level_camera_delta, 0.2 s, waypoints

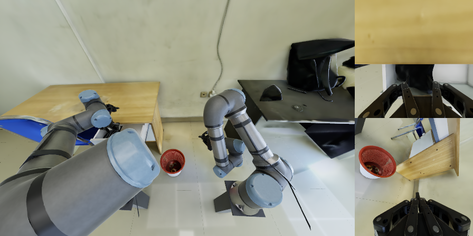R 171 745 505, -64 50 58, -12 -81 57, 0. L -461 579 444, -12 99 7, 99 12 2, 54. Camera 548, -2 72 70, 100 3 0

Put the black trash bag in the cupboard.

R500500501500500500499 L475470495500500502499
